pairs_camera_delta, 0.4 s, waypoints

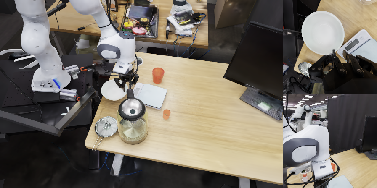R -83 -30 1148, -5 69 72, 93 -23 28, 34. Camera 974, 1 -61 -79

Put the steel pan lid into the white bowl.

position x=-95 y=+115 z=-99 rotation rx=-6.2 ry=+21.0 rz=+1.8 grip=-16
